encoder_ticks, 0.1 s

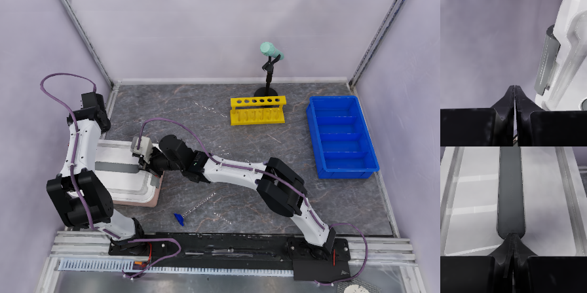R joints 65 126 98 10 -18 -8, 220 292 174, 9 96 -27, 100 -9 3, 0. L joints 16 89 78 -59 -46 27, 255 515 209, 3 75 -66, -4 -66 -75, 0. Camera -154 -13 967, 50 4 -87, 3 -100 -4
2789,3478,3168,2165,1846,1956,0,2225,3066,2936,1375,1525,2351,0

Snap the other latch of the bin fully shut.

2817,3475,3140,2144,1868,1967,0,2223,3063,2946,1345,1520,2349,0
